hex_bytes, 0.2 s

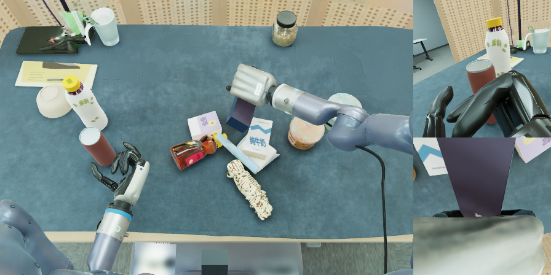R 99 749 512, 7 94 34, -94 -5 34, 49, tips -15 89 125, -25 131 142, -35 75 101, -46 77 80, -64 76 77. L -255 737 320, -72 12 69, 69 21 69, 83, tips 5 74 140, 15 147 146, 28 73 101, 37 82 77, 52 86 66. Camera 872, -2 90 44, 100 2 0

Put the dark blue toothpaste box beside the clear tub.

7547487028247EF84FFFF800800800800800800800800800800800800800800800800800800800800800160800800800800800800800800800800800800800800800
